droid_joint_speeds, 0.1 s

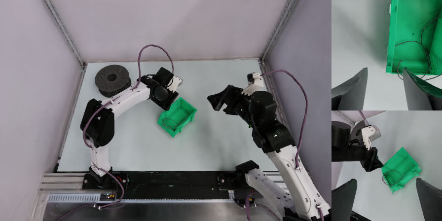R joints 20 41 54 -29 -5 34, 240 -183 328, 87 40 -28, 20 -81 -56, 88. L joints -38 111 91 -44 1 4, 344 35 123, 33 -29 -90, -67 -74 0, 51. Camera -183 -6 965, 51 4 -86, 0 -100 -4

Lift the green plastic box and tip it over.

[0.00, 0.00, 0.00, 0.00, 0.00, 0.00, 0.00, 0.03, 0.00, -0.02, 0.04, 0.04, -0.01, 0.43]
